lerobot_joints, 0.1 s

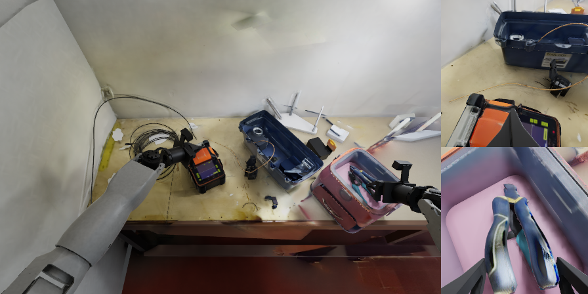R joints 18 -45 -5 96 -50 -40 0, 507 -499 193, 64 6 -77, -1 -100 -8, 65. L joints 18 34 -33 -78 26 9 32, 663 148 215, 57 -71 -41, -78 -62 0, 0. Torso joints -122. Base. Head 0 54. Camera 162 60 913, 59 1 -81, 0 -100 -1
{"right_j1.pos": 17.8, "right_j2.pos": -44.6, "right_j3.pos": -5.0, "right_j4.pos": 96.1, "right_j5.pos": -49.6, "right_j6.pos": -40.5, "right_j7.pos": -0.4, "right_grip.pos": 73, "left_j1.pos": 17.7, "left_j2.pos": 34.5, "left_j3.pos": -33.4, "left_j4.pos": -77.7, "left_j5.pos": 26.1, "left_j6.pos": 8.8, "left_j7.pos": 31.7, "left_grip.pos": 0, "t1.pos": -122.2, "forward.pos": 0.0, "left.pos": 0.0, "turn_left.pos": 0.0, "pan.pos": 0.0, "tilt.pos": 54.2}

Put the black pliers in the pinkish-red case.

{"right_j1.pos": 17.9, "right_j2.pos": -46.2, "right_j3.pos": -3.7, "right_j4.pos": 95.8, "right_j5.pos": -51.1, "right_j6.pos": -39.3, "right_j7.pos": -1.2, "right_grip.pos": 27, "left_j1.pos": 17.7, "left_j2.pos": 34.5, "left_j3.pos": -33.4, "left_j4.pos": -77.7, "left_j5.pos": 26.1, "left_j6.pos": 8.8, "left_j7.pos": 31.7, "left_grip.pos": 0, "t1.pos": -122.2, "forward.pos": 0.0, "left.pos": 0.0, "turn_left.pos": 0.0, "pan.pos": 0.0, "tilt.pos": 54.2}
